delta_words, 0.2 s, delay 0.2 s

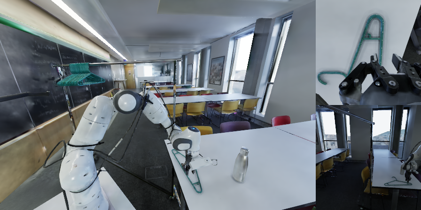R 203 662 564, 0 100 0, -96 0 -28, 40. Camera 732, -1 28 96, 100 3 0

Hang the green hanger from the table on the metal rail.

R down 19 near 2 tipaway 0 close 1
